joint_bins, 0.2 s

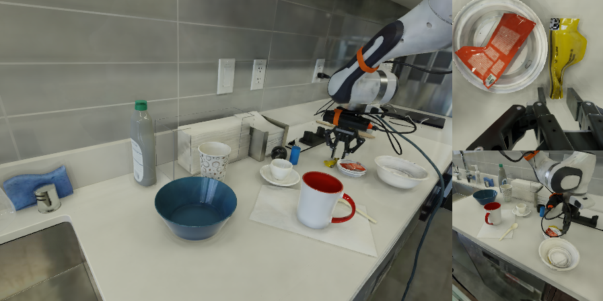R joints -17 35 -17 -103 12 137 40, 548 -354 16, -2 -2 -100, 98 19 -2, 32. Camera 220 506 393, 67 -61 -43, -64 -76 8

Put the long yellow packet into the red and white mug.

128 128 128 128 128 129 128 94
